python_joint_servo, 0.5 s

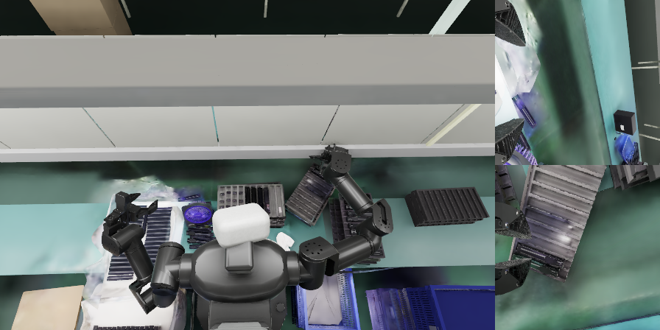R joints -57 -66 54 -101 14 47 81, 509 -429 245, 21 -4 -98, 94 -28 21, 27. L joints 12 15 45 -132 -18 55 -81, 376 442 245, 75 -31 -58, -37 -93 1, 92. Camera -91 -12 1440, 47 -2 -88, -2 -100 1
right.servo_j([-0.996, -1.147, 0.946, -1.769, 0.253, 0.814, 1.413])
right.gripper.move(0.027)
left.servo_j([0.203, 0.255, 0.786, -2.305, -0.322, 0.967, -1.412])
left.gripper.move(0.092)

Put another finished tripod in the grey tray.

right.servo_j([-0.928, -0.886, 0.904, -1.312, 0.276, 0.923, 1.228])
right.gripper.move(0.026)
